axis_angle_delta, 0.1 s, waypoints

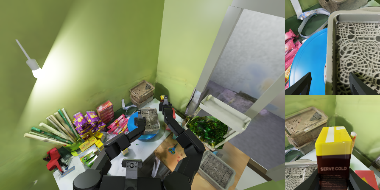R 668 -215 358, 88 6 -47, 7 -100 0, 36. L 615 -9 176, 71 10 -70, 13 -99 -1, 55. Camera -108 -43 1290, 68 1 -73, 3 -100 1

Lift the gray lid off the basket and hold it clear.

right position: 0.0 0.0 0.0; rotation: -0.57 0.79 0.20 0.1; gripper: 0.0
left position: -0.1 0.0 -0.1; rotation: -0.33 0.66 -0.67 0.1; gripper: 1.2
